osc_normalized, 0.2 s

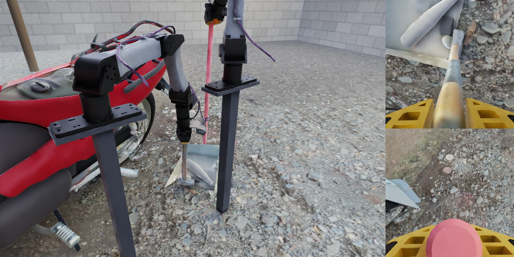R 379 -475 779, 70 -26 -67, -35 -94 -1, 23. L 215 -185 301, 9 -15 -98, -76 63 -17, 23. Camera -531 367 853, 69 -55 -47, -62 -78 0

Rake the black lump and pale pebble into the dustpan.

[0.000, 0.000, 0.000, 0.000, 0.000, 0.000, 1.00, 0.020, -0.008, 0.007, -0.008, 0.005, -0.047, 1.00]
